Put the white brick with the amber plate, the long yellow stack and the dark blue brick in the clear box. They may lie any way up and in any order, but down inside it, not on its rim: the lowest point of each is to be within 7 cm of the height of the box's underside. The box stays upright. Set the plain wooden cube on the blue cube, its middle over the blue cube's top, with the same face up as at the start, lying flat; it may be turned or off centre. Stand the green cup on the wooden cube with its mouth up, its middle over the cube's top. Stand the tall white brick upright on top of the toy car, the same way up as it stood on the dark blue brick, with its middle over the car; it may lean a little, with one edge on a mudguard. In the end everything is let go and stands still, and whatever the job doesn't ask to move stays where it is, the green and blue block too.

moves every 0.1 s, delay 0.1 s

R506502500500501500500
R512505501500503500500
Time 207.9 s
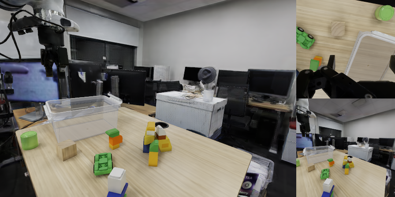C513 R416519382501600497417503556088e346437287

R529512502500507500500
R546518503501511500500
R564524503500517500500
R576528504499521500500
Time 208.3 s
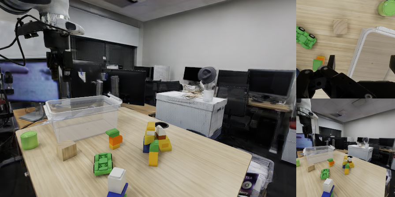C513 R422522382500600498420501561088e349436291

R582529506499525499500
R584529508499527499500
R583528509499529499500
R582527509499531500500
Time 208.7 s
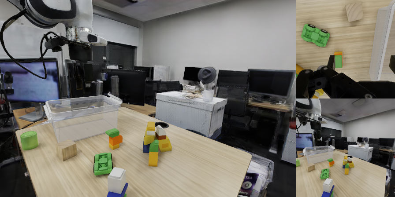C513 R443531382500600499437500578088e359433303

R581526510499532500500
R581526511500532500500
R581527513500531500500
R582528513501531500500
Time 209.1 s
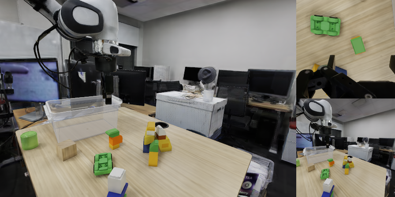C513 R465540383500600498464502593088e374433317

R584529513501529500500
R586530513501527500500
R581528513501524500500
R577526513501521500500
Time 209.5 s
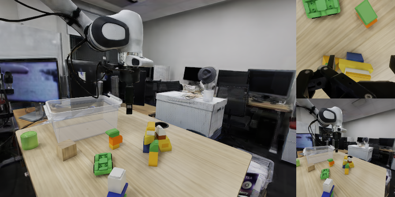C513 R487548385500600499491501600088e389439329

R561519512501515500500
R546513511501511501500
R529505508501507501500
R516499506501505501500
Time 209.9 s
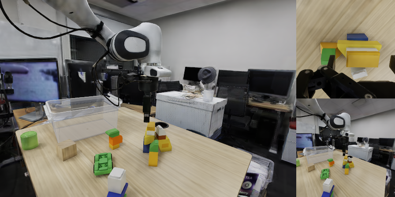C513 R503555387501600499505501600088e401447337

R508496504501503502500
R504495502501503502500
R503495501501503502500
R502496501500502502500
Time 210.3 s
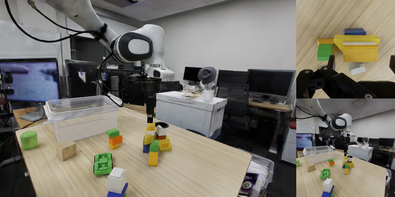C513 R506556388502600500507500600088e403449338

R502497500
R502499501
hold
hold
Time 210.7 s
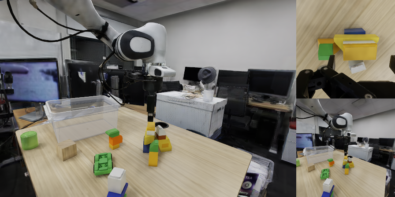C513 R506555388500600500509500600088e404449338

hold
hold
hold
hold
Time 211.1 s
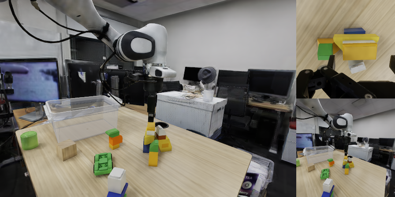C513 R507555388500600499509501600088e405450339

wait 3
R501506501
R503513502500498500500
R504525502500497500500
R506536503501496500500
R508535503501496499500
R508531503502497498500
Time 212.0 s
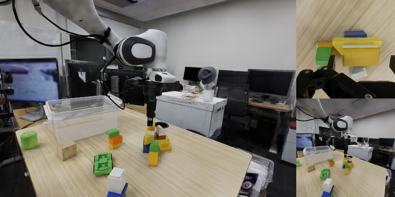C513 R506561388498600498508502600088e406451340

R508519502502497498500
R507509502502497498500
R506502502502497498500
R506500503502497497500
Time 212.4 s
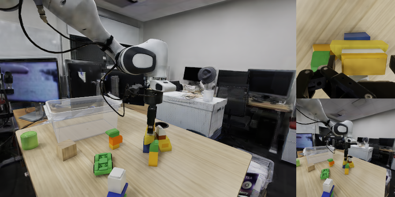C513 R506567388497600498508502600088e408454341

R506500503502497497460
R505501502502497498460
R502502500501498498460
R498502498501499499460
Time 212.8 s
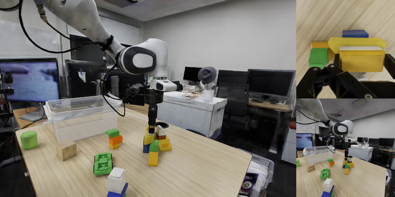C513 R508567389499600499506501600069e409454341

R497503498500499499460
R496503498500499500460
R493496498500499500460
R489489498
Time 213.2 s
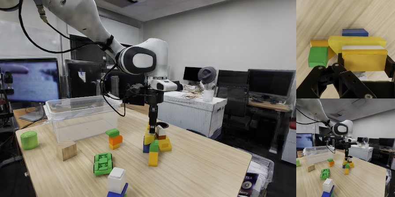C513 R508567389500600500506500600064e408454341

R479472499
R469454499500498500490
R451444504499489500490
R436441508498481501490
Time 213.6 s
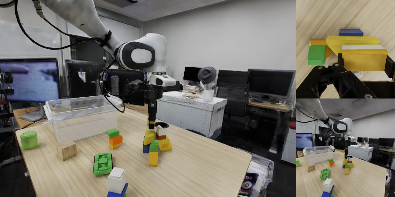C513 R506560391500600501504499600064e405451340

R425450512498471501490
R421461513497466500490
R422475512497462500490
R424484511496460500490
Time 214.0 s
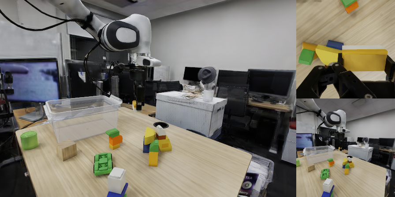C513 R489545399500600503476497597064e394442334

R426491510496458500490
R428494509496457499490
R430496509497457499490
R432497509497457498490
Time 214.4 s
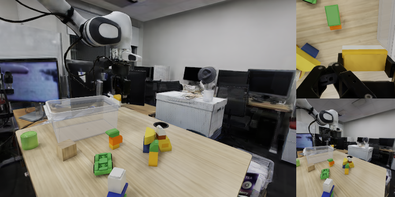C513 R468542408499600502437497578064e384438331

R434497509498456498490
R435497509498456497490
R437499510499456497490
R438501511499456497490
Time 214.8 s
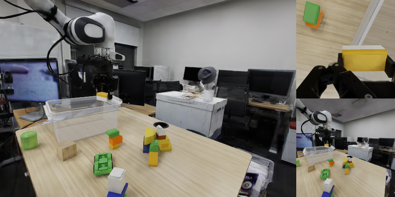C513 R448541415497600501409497542064e377436328

R440507511499456497490
R442513511500457497490
R446526510500458497490
R448535509500459497490
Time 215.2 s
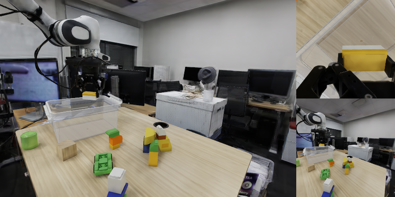C513 R429544422497600500400497498064e373435327

R453548508500461497490
R458558508500463497490
R465569506500467497490
R470577505500470497490
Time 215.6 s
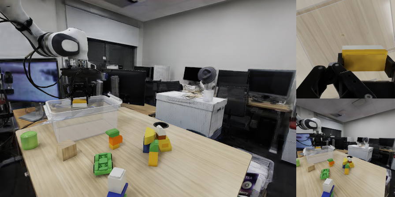C513 R414557427498600501409498460064e372436331

R480575503499477498490
R487571501499484498490
R495554500500490498490
R499540499500494498490
